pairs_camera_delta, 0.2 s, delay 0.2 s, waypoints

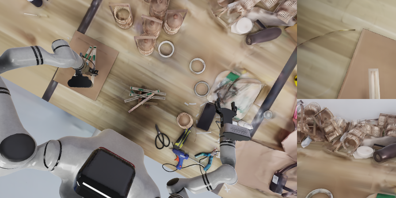R 372 18 766, 23 -81 53, 96 27 1, 66. L -306 -135 879, -2 8 100, -100 -9 -2, 9. Camera 961, 0 6 -100

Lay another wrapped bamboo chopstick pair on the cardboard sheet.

L: position x=-60 y=-11 z=+19 rotation rx=-0.6 ry=-1.6 rz=+16.7 grip=-9
